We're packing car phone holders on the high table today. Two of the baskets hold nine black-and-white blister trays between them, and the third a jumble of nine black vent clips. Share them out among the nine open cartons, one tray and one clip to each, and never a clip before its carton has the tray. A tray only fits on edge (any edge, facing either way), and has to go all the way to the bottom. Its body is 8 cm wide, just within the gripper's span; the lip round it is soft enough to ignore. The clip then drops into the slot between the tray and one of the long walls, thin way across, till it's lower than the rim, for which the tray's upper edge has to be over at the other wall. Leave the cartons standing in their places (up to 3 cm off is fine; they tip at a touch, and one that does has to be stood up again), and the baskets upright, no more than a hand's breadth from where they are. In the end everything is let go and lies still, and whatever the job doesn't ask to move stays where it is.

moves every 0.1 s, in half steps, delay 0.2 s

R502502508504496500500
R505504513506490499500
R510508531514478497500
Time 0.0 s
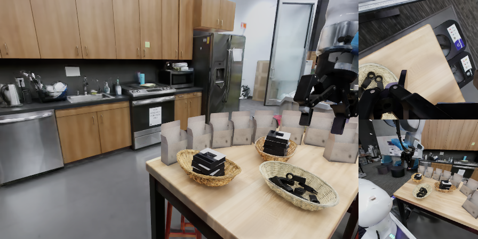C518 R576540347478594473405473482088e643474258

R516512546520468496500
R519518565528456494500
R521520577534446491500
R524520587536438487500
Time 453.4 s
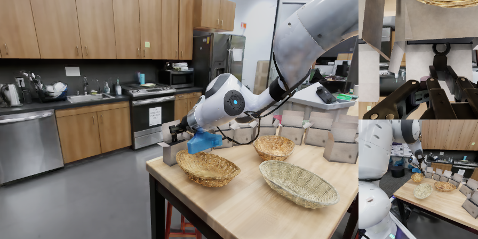C518 R496575437454553571416499446018e597482338

R509538495
R509538495
R509538495
R509538495
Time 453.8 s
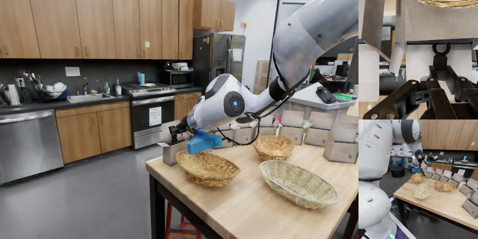C518 R496575437454552572416500446018e597482338

R509536495
R509536495
R509536495
R509524495
R509512495
R506502494
R506490494
R506478494
R505468493
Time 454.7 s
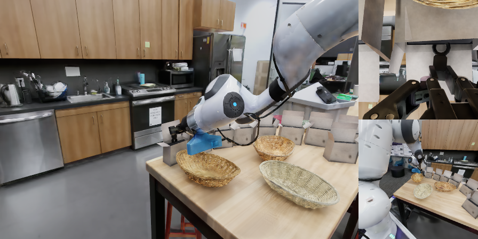C518 R496575437454552572415499447018e597482337

R504470498
R501474506501496497490
R498482510501494497490
R496488514501494497490
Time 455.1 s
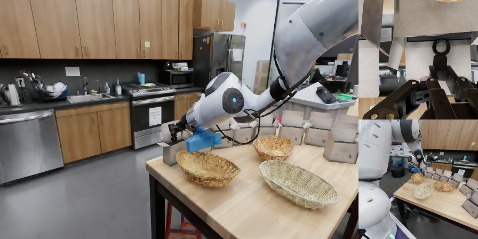C518 R496573437454553572415498447018e597482337

R496488514503494496490
R495490512503494496490
R494492510503494496490
R494492510503496496490
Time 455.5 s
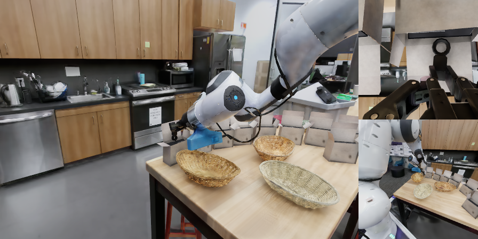C518 R496572437454553571416498447018e597481337

R494492510503496496490
R493494508
R494498506
R494502501
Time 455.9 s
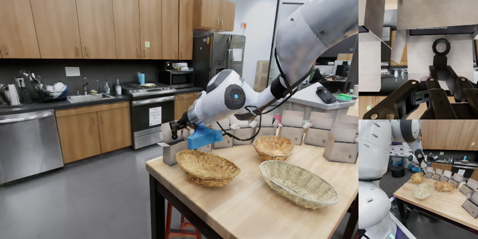C518 R497571438453553571416500445018e597482337

R495504498
R496502497
hold
hold
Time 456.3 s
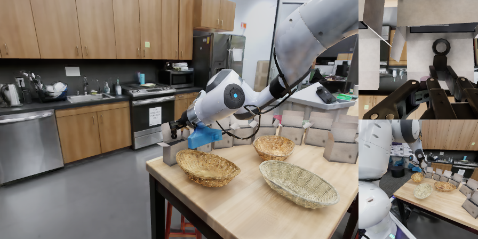C518 R495571438453553570417500444018e597482337

hold
hold
hold
hold
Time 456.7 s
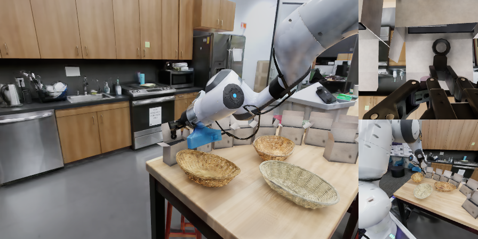C518 R495571438453553570417500445018e597482338

hold
R500506500500496500490
R499512503500492500490
R501516502500492500490
R499518503
R499516498
R499512494
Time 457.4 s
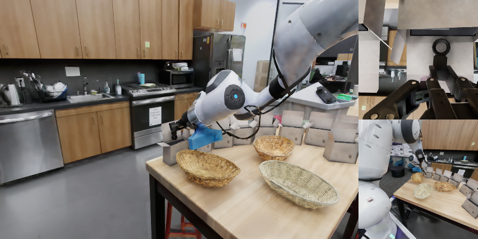C518 R496573439453554570418502443018e597483338

R502508490
R503506489
R508506489
R509506486
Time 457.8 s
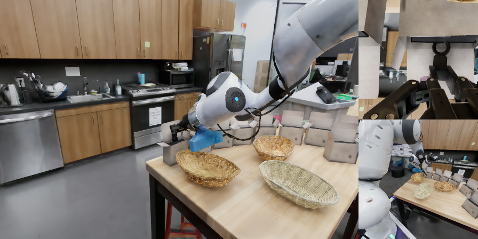C518 R496574438452554569419502442018e597483339

R510508488
R508510489
R508516489
R507522492
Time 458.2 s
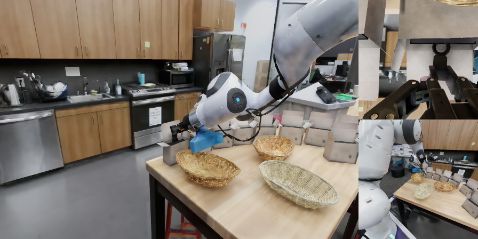C518 R496575438451554569419501441018e597483339

R507524492
R505528493
R505534493
R505538493
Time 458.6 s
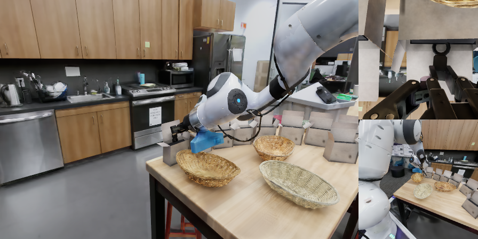C518 R496575437451554569419501441018e598483339

R507538492
R507536492
R508536489
R508536489
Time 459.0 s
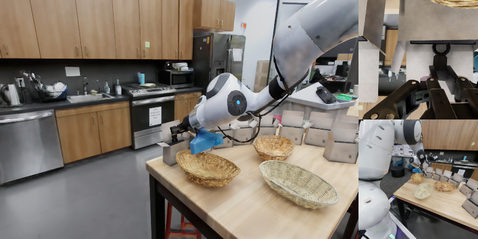C518 R496575438451553569419501441018e598483339

R508536489
R508534489
R508534489
R508534489
R508520489
R507506492
R507490492
R507476492
R501470497498506501490
R496466505500508500490
R495472503500506500490
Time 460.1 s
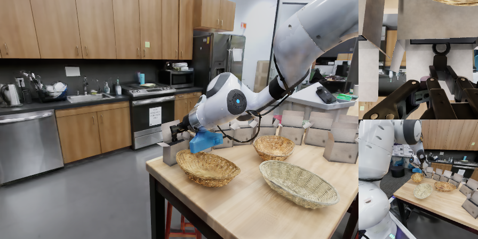C518 R496573438452553569418500443018e597483339

R497482499
R502490499
R506492499
R505492497
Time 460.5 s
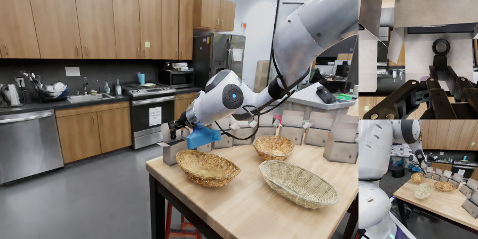C518 R495571439453553570417500445018e597482338

R503492496
R503494496
R503496496
R503498496
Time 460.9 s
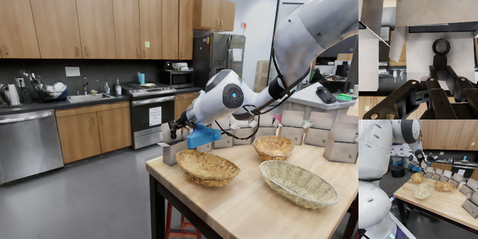C518 R495571439453553570417500445018e597482338

R504500495
R503502496
R503502496
R504502498
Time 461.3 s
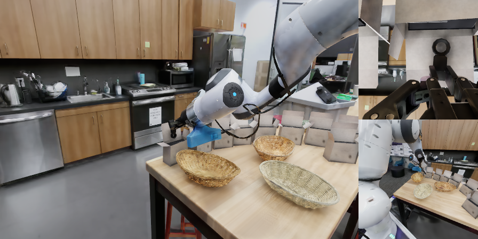C518 R495570439453553570417500445018e597482337

R504502498
hold
hold
hold
hold
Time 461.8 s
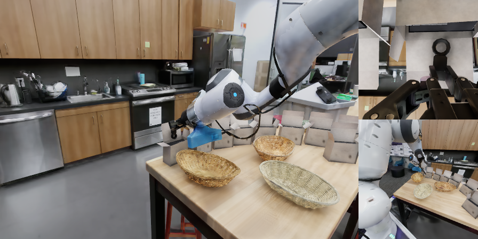C518 R496571438453554570417500445018e597482337

hold
R497506504
R497514506500504500490
R497518506
R497522506
R497522504
R499522503
R500520500
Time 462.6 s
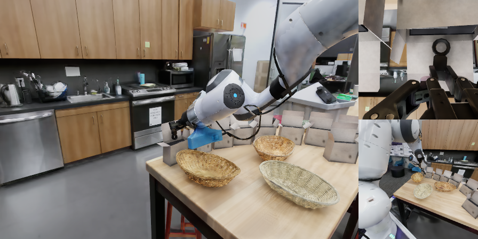C518 R496572438454554570416500445018e597482337

R499516498
R501512497
R502510495
R500512496
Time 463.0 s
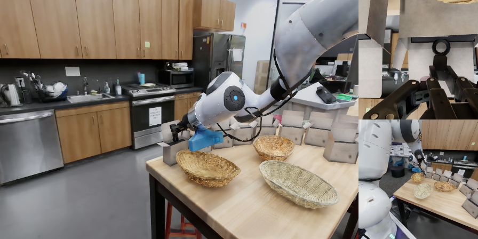C518 R497574437455555570416501445018e597482337

R498512496
R499518498
R499522498
R497524499
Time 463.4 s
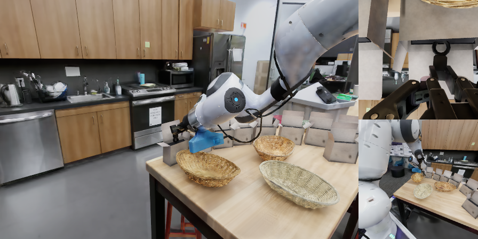C518 R497575437455554571416501446018e597482337

R497530499
R497536499
R497540499
R497540499
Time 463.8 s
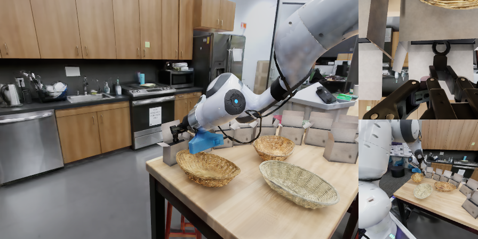C518 R497575437455553571416501446018e597482337

R499540498
R499540498
R499540498
R499538498
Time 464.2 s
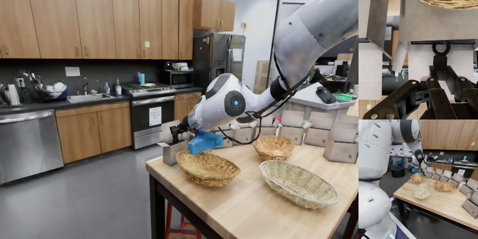C518 R497575437455553572416501446018e597482337

R497538499
R497538499
R497538499
R499526498
R501514497
R501502497
R502490495
R503480494
R505472493
R502476499
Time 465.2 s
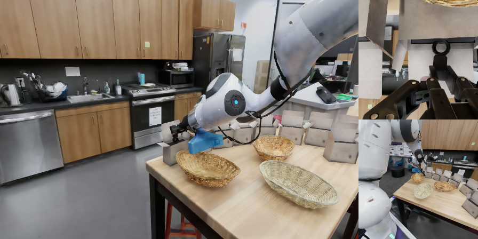C518 R497574437455553572416500446018e597481336

R497482506
R491492509500496500490
R486498512
R484500513
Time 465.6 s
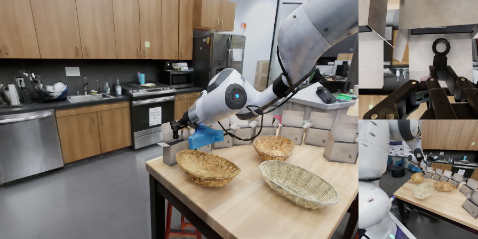C518 R498570437455553572415500447018e598480335

R484500513
R486502512
R485504510
R487504509
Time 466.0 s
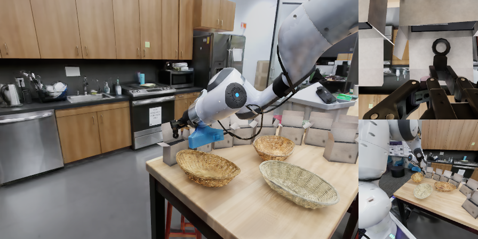C518 R497569437454553572416500446018e598480335

R487506509
R490508507
R494506506
R497504504
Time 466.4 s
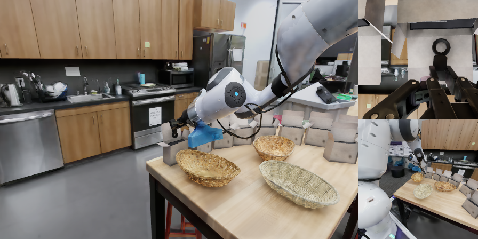C518 R496569438453553571416500445018e597481336

hold
hold
R502496499
R504498498
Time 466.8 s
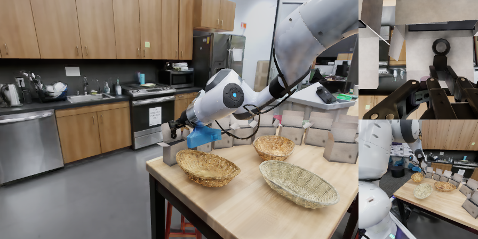C518 R495570439453553571417500445018e597482337

R504498498
R502506499
R500514500
R500518500
R499522498
R501520497
R500516496
R503512494
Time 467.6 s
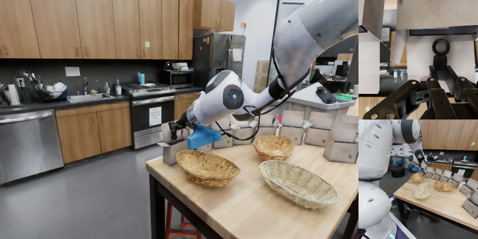C518 R496573439453554570417500445018e597483338

R506508490
R510508488
R510506485
R510506488502506504490
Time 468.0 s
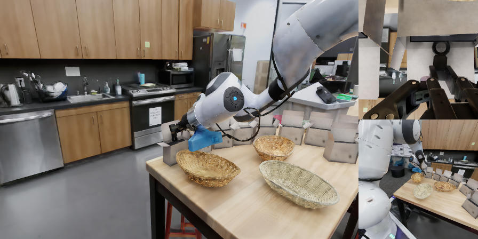C518 R496574438453554570417500444018e597483339

R508508489502506504490
R508514489504506503490
R508520489
R508520489
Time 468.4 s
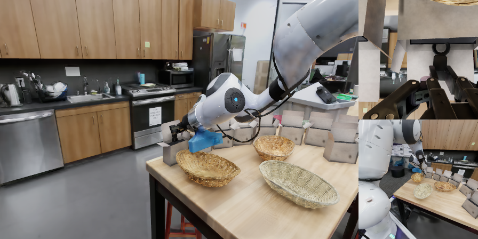C518 R496575438453554570417500444018e597483339

R508526489
R508532489
R507536492
R509536491
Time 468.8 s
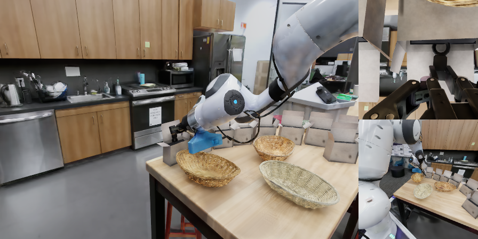C518 R496575438453553571417501444018e597483339

R509536491
R508536489
R508536489
R508536489
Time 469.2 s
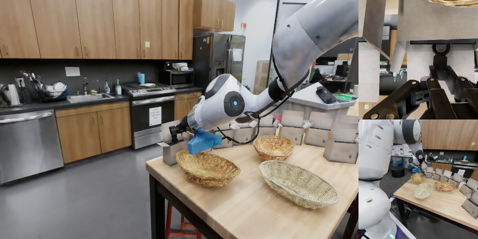C518 R496575438453552571417501445018e597483339

R508534489
R508534489
R508534489
R508528489
R507522492
R503510494
R503500496
R502490499
R502484499499502503490
R505480502506500508490
R508476502513500511490
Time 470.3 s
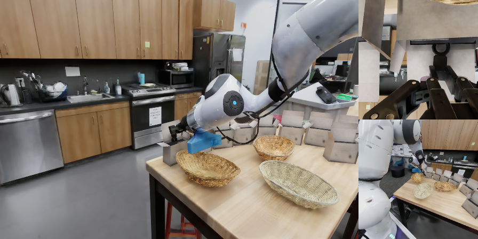C518 R496575438453552571416500445018e597483339

R511474503515502515490
R510474502516504517490
R507480496511504512490
R506482490509502509490
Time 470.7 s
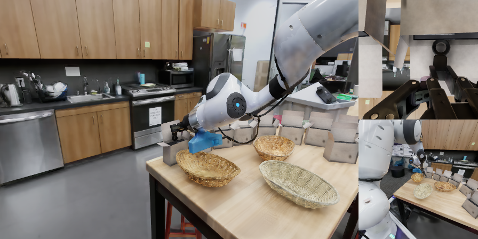C518 R497573440451547573417500445018e598483339

R503484489506502508490
R505484488506502506490
R506484490506502506490
R506484490506502506490
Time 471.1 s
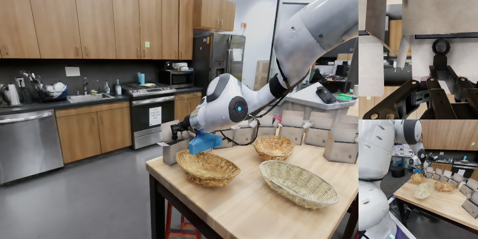C518 R497573440450545574417499445018e599482339

R504486491503502505490
R503490494
R503494496
hold
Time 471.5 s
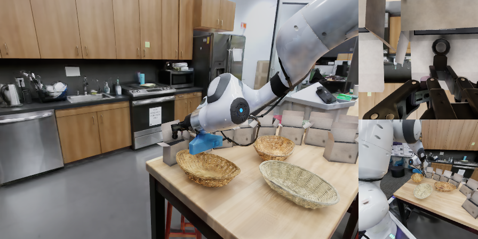C518 R497571439450543575417499445018e599481338

hold
R499504503
R499504503
R496502502
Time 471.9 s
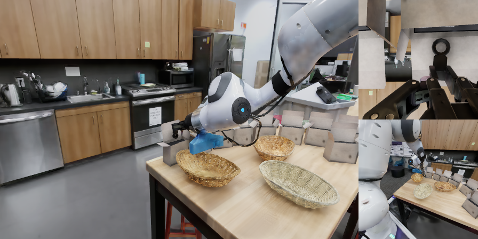C518 R498571439450543575416498445018e599481337

R496502502
R496502502
R494506506
R490510507
R491516509
R491522509
R490520507
R489522508
R489520508
R490516507e506516524
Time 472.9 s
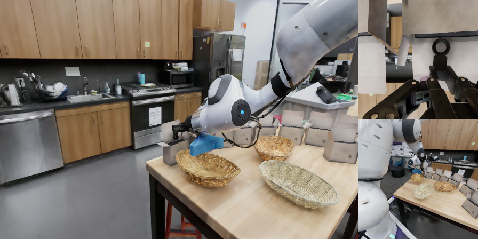C518 R498573439450543575416499446018e599482338

R490518507e507516526
R491520509
R496520509
R496516509
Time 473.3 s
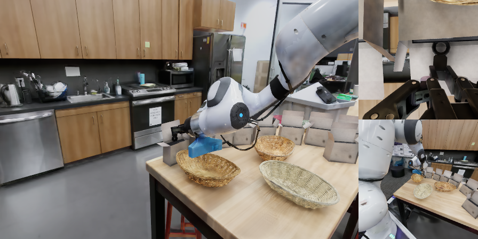C518 R497574439450543575416497446018e600482340

R495510507
R495506507
R495504507
R495504507
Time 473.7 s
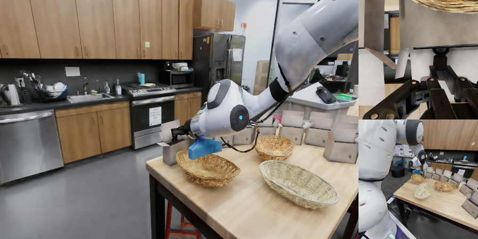C518 R497576439450543575416496446018e600483341

R495504507
R495504507
R496504505
R497502504
hold
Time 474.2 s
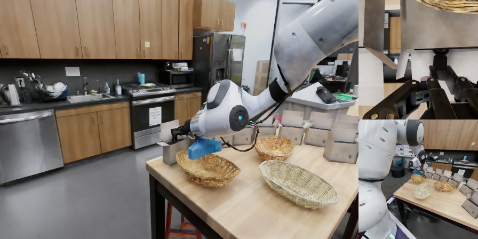C518 R497576440450543575416498445018e600484341

hold
hold
hold
hold
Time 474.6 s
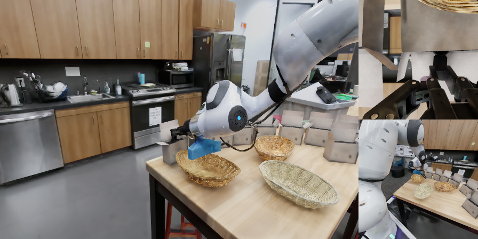C518 R496576441450543575416498445018e600484342

R505500493
R510502488
R514502484
R518502479
R518502479
R517504482
R515506485e517492498
R514502488e518492500
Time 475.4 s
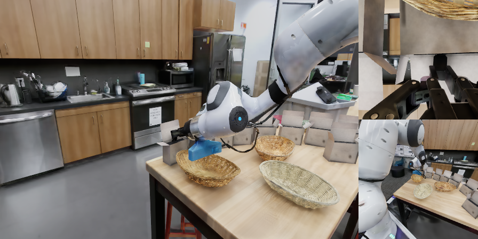C518 R497578439450544575417498445018e601484342

R513506491
R512514493
R510516493
R505514493
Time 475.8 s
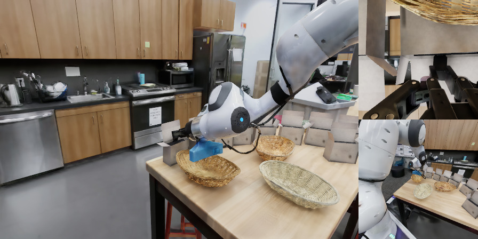C518 R498578439450544575416497445018e602484343

R505508493
R503504494
R505502493
R506502494
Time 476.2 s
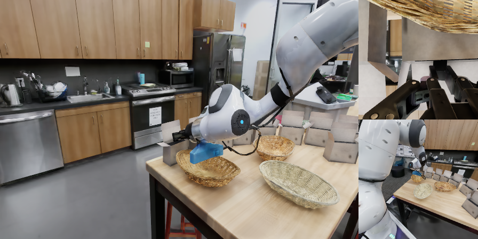C518 R498580438450544575416498445018e602484343

R506502494
R504500495
R503498496
R503496496
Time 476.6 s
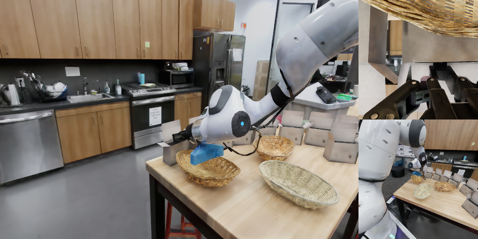C518 R498581438450543575417499445018e602484343

R501494497
R502494499
R502494499501502502518
R502494499501502502518
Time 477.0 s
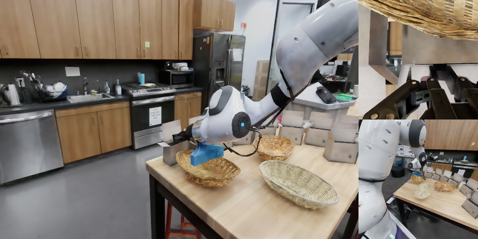C518 R498581438450543575416498445018e602484343

R502496499501500502518
R501498497500500500510
hold
hold
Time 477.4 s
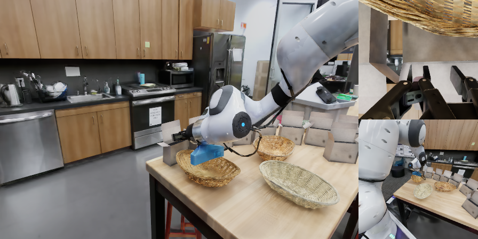C518 R499580438450542575416498445036e602484342

hold
hold
hold
hold
